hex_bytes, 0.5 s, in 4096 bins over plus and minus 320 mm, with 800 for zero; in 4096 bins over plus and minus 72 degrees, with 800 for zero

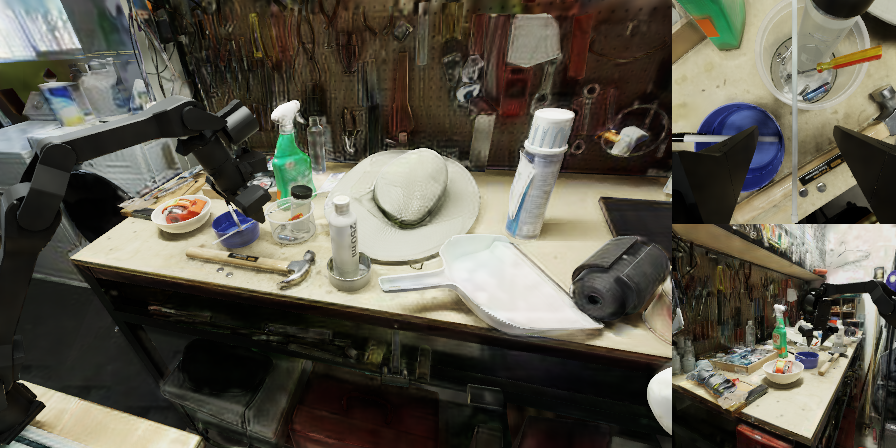R -211 365 609, 24 95 20, 65 0 -76, 69. Camera 452, -4 56 83, 100 8 0

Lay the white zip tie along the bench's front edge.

7FC8018697FC7EC80B77B
